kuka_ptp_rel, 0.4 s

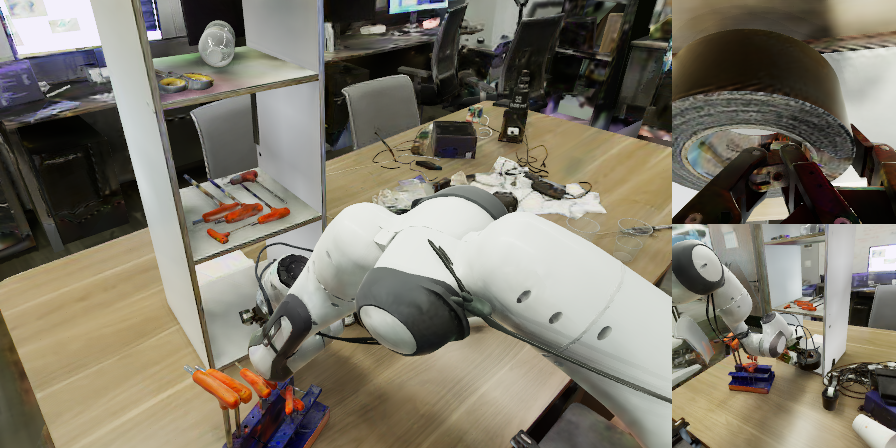R joints 19 65 -15 -88 13 187 15, 799 45 60, 57 -11 -81, 21 98 1, 31. Camera 61 432 836, 65 -54 -53, -63 -77 0

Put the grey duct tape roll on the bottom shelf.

PTP_REL {A1 0.30, A2 0.64, A3 -0.35, A4 0.44, A5 0.39, A6 0.08, A7 0.29}
GRIP(4.9)
